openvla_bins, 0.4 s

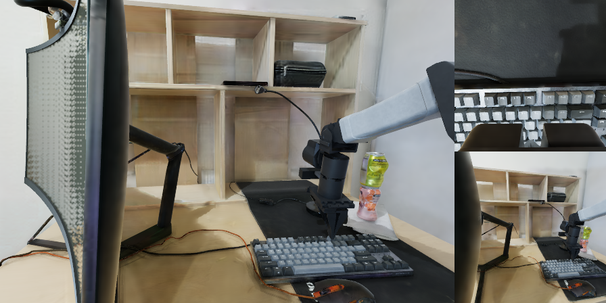R 263 208 548, -1 95 32, 100 -1 6, 0. Camera 369, 1 -99 -16

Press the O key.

128 137 130 127 129 127 0
